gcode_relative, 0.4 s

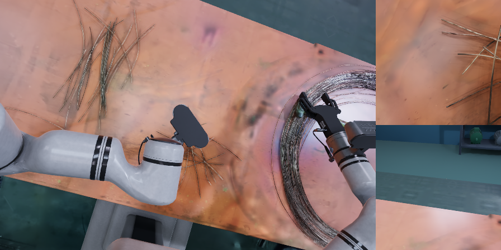R 516 -326 124, 77 21 -60, 27 -96 1, 62. L 249 53 55, -1 -1 -100, -61 -79 1, 1. Camera 295 80 709, 7 -14 -99, 28 -95 15

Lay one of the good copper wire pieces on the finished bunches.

T2 G91 G1 X47.0 Y101.9 Z2.6 A0.4 B-0.2 C15.0 S0.0
